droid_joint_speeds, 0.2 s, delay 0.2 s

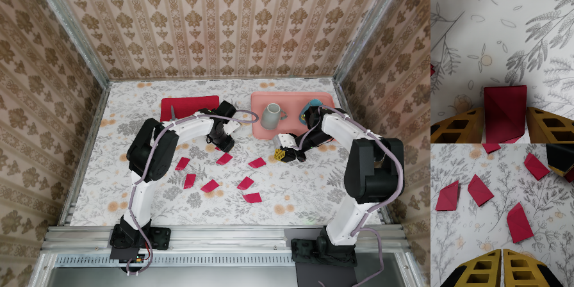R joints 4 110 75 -65 -44 -103, 300 -157 88, -19 68 -71, 96 27 -1, 0. L joints -36 123 88 -39 3 5, 382 45 14, 19 -20 -96, -63 -78 4, 36. Camera -93 20 851, 49 6 -87, 8 -100 -2

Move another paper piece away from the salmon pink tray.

[0.00, 0.00, 0.00, 0.00, 0.00, 0.00, 1.00, 0.00, 0.00, 0.00, 0.00, 0.02, 0.00, 0.63]
